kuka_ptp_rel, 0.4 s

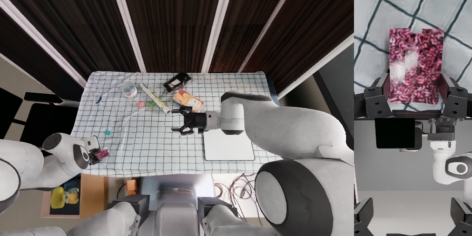R joints -6 16 6 -137 88 91 -18, 445 5 244, -3 100 0, -100 -3 0, 83. L joints 31 12 1 -161 -3 173 53, 304 450 16, 0 0 -100, -88 -47 0, 52. Camera 186 -22 865, 40 1 -92, 3 -100 0

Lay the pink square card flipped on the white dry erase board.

R: PTP_REL {A1 0.00, A2 0.00, A3 0.00, A4 0.00, A5 -0.12, A6 0.00, A7 -0.01}
R: GRIP(82.8)
L: PTP_REL {A1 -0.45, A2 -0.55, A3 0.42, A4 -0.20, A5 0.01, A6 -0.48, A7 0.04}
L: GRIP(11.3)
